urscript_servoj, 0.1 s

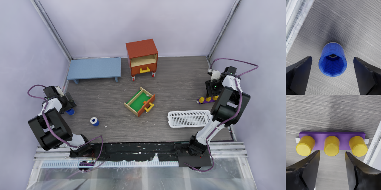R joints -30 104 74 -43 -14 -38, 336 -469 70, 37 7 -93, 18 -98 0, 41. L joints 32 82 43 -21 0 0, 256 467 51, 42 27 -87, 54 -84 0, 72. Camera -164 -24 929, 51 0 -86, -1 -100 -1
servoj([-0.5230, 1.8159, 1.2965, -0.7454, -0.2394, -0.6564]) # right
rq_move(140) # right
servoj([0.5662, 1.4330, 0.7571, -0.3697, -0.0047, 0.0037]) # left
rq_move(53) # left

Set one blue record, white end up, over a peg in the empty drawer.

rq_move(142) # right
rq_move(63) # left
